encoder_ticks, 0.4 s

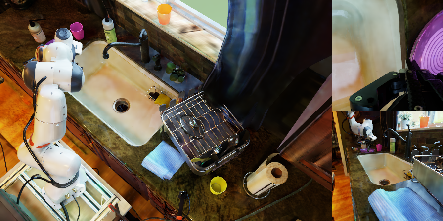R joints 24 38 27 -108 -3 161 50, 437 565 26, 3 39 -92, 7 92 39, 3. Camera 45 -585 1409, 34 31 -89, 68 -74 1
2325,2477,2355,819,2014,3875,2613,3

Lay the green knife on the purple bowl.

2327,2486,2352,830,2016,3880,2621,26
